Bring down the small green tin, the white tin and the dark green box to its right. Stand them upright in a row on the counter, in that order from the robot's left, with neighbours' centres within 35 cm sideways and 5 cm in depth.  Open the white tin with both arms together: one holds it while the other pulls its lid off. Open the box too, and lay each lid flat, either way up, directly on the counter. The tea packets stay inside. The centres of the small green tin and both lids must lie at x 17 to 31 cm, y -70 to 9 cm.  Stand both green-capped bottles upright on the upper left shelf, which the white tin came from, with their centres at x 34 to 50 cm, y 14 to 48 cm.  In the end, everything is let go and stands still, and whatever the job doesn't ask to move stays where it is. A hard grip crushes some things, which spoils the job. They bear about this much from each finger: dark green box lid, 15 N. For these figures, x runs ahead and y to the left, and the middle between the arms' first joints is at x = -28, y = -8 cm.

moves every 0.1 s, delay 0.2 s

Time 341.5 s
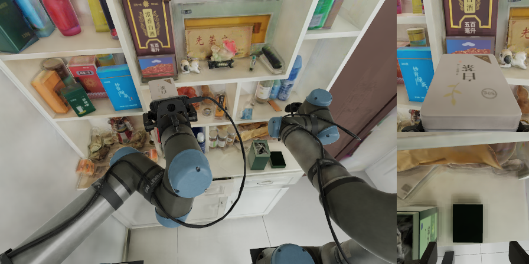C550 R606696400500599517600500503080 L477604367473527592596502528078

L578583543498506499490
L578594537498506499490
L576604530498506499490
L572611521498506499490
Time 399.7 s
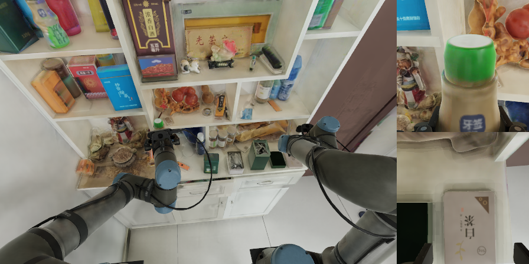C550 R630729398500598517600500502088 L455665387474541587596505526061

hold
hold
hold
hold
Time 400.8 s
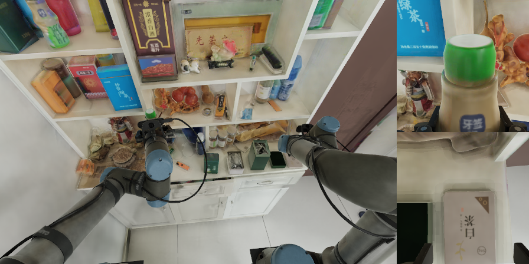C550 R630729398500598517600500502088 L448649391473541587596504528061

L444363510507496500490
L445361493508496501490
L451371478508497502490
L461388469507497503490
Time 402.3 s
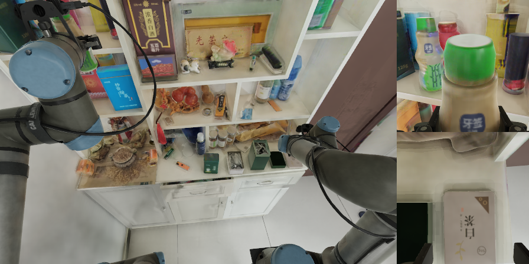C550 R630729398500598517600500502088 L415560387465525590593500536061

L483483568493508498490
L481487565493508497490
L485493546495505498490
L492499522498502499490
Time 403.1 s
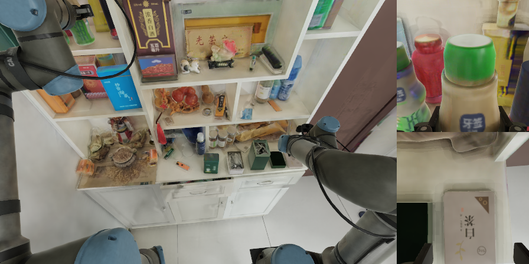C550 R630729398500598517600500502088 L408554413475534591597500526061

L499502506
L497503511
L496504515
L497503515
L497504515
L497504515
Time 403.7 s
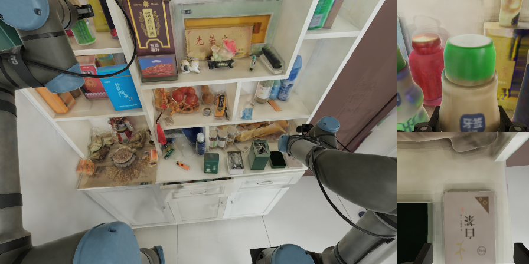C550 R630729398500598517600500502088 L406555417476534591597500526061

L497506513
L497507511
L498508506
L499508503
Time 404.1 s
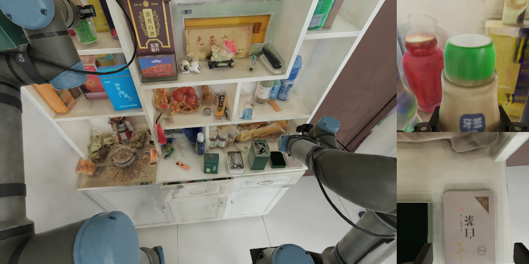C550 R630729398500598517600500502088 L405557422476534591597500526061

L500507500
L500505499
L500502499
hold
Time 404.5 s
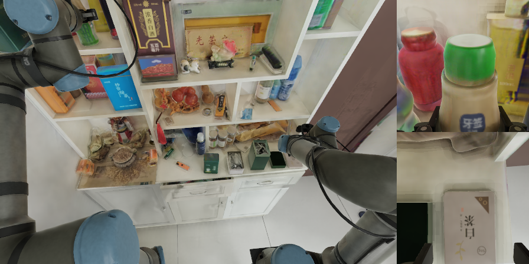C550 R630729398500598517600500502088 L405560423476534591597500526061

L500501500500500500517
L500501500500500500516
L500501500500500500516
L500501500499500500514
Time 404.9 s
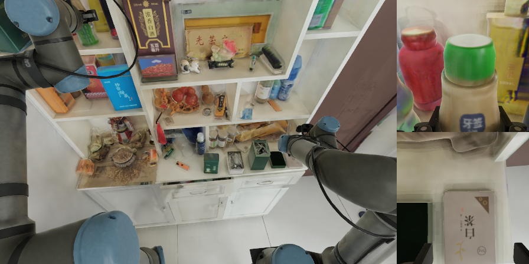C550 R630729398500598517600500502088 L405560423476534591597500526062

hold
hold
hold
hold
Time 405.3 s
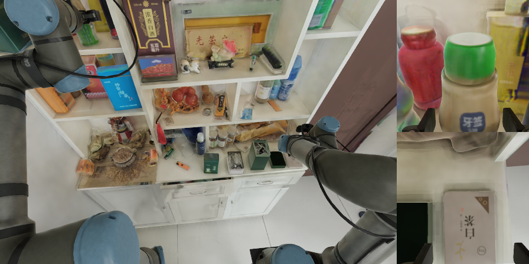C550 R630729398500598517600500502088 L405560423476535591597500526077

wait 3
L501499495500500500510
L502498490500500500510
L504497485500500500510
L504496485
L504496485
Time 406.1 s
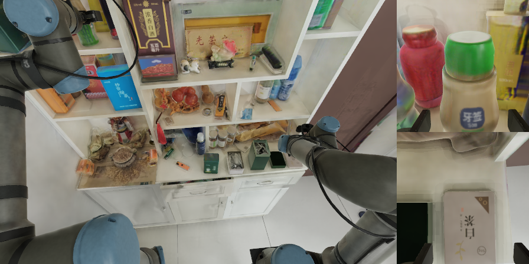C550 R630729398500598517600500502088 L406560420475535591597500526087

L503497486
L502498490
L502497491
L502497491
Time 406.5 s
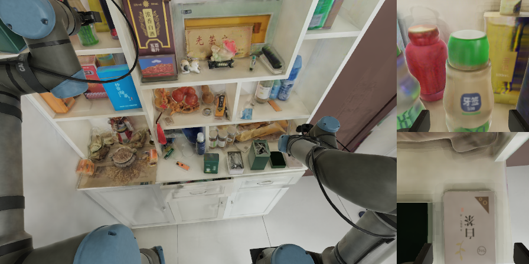C550 R630729398500598517600500502088 L407559416475535590597501526087

L503496489
L503494489
L503492488
L503489488
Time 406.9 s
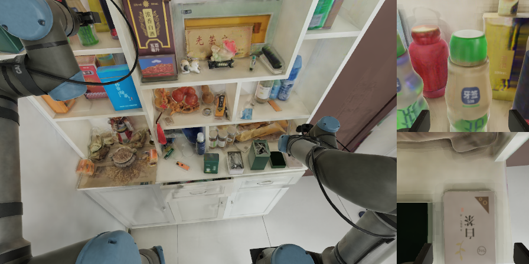C550 R630729398500598517600500502088 L408558413475535590597500526087

L503487489
L502487491
L502489492
L501493494
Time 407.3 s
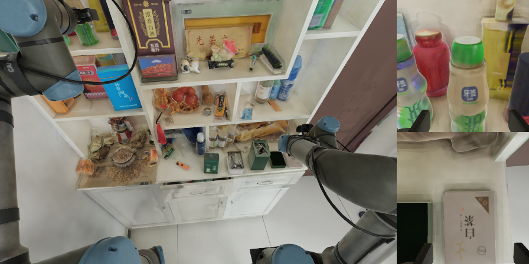C550 R630729398500598517600500502088 L409555410475535590597500526087

L501496496
L500498498
hold
hold
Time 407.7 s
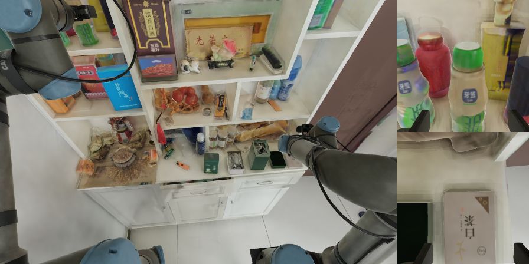C550 R630729398500598517600500502088 L409553408475535590597500526087

hold
hold
hold
hold
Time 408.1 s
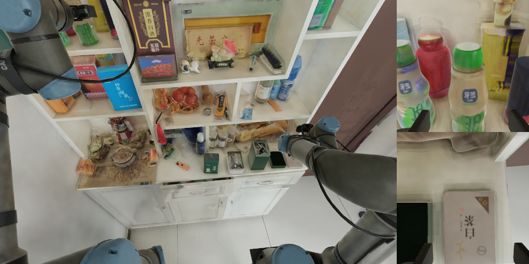C550 R630729398500598517600500502088 L409552408476535591597500526087

hold
hold
hold
hold
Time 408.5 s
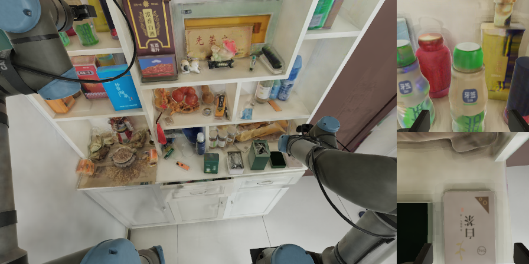C550 R630729398500598517600500502088 L409552408476535591597500526087

hold
hold
hold
hold
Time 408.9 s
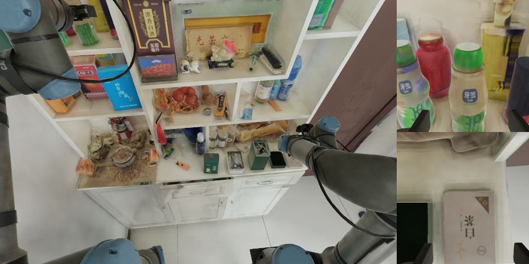C550 R630729398500598517600500502088 L409552408476535591597500526087

done
